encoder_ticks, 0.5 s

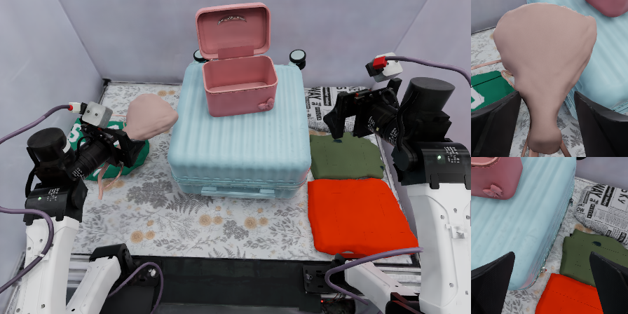R joints 1 64 83 -43 -18 -7, 314 -247 376, 86 32 -39, 35 -94 0, 89. L joints 10 44 48 -21 34 8, 280 267 293, 89 -40 -24, -40 -91 2, 64. Camera -97 -3 847, 51 0 -86, 3 -100 1
2063,2773,2992,1560,1839,1968,89,2167,2550,2594,1814,2433,2140,64

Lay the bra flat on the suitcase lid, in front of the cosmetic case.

2063,2773,2992,1560,1839,1968,89,2058,2559,2624,1811,2583,2174,22
